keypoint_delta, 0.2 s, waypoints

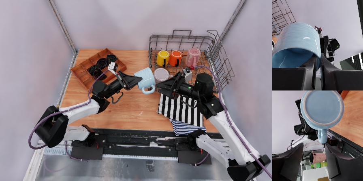R 109 603 386, -82 19 54, 26 96 5, 49. L 13 598 436, 83 -32 45, -16 -92 -36, 7. Camera 928, -1 85 52, 100 1 0

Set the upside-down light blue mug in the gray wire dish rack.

R500500500501504500499496500 L498492498497495499496482496
